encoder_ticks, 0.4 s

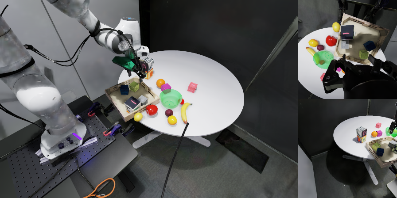R joints 5 -1 -4 -146 -1 145 -7, 453 3 196, 0 -1 -100, -15 99 -1, 88. Camera 55 -542 758, 46 48 -75, 73 -69 0
2103,2039,1998,385,2033,3697,1971,88

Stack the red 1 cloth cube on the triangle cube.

2072,1962,1964,254,2022,3759,1910,88
